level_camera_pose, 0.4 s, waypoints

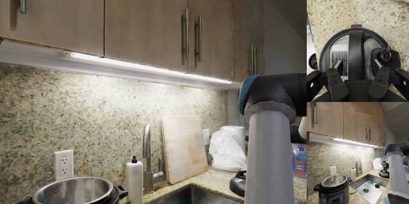R 517 323 1034, -19 92 33, 87 0 49, 58. Camera 436, 0 -2 100, 100 0 0
R629581509481592533587500549058

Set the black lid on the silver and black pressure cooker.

R628584509481593533587500549058
